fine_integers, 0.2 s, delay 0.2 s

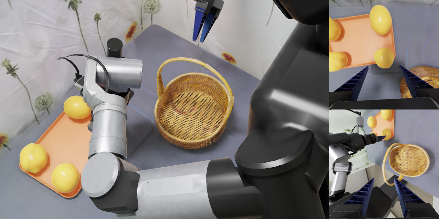R 316 -133 319, -6 70 -72, 0 -72 -70, 60. L 454 106 108, 26 -4 -97, -7 -100 2, 95. Camera 42 450 968, 29 -45 -84, -84 -55 0
31560,-13313,31914,-23687,-218,685,6044,45395,10623,10763,30828,-1025,4069,9507

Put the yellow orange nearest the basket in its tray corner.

31564,-13338,31900,-23700,-216,684,5960,45653,10324,9992,30759,-1066,4127,9586
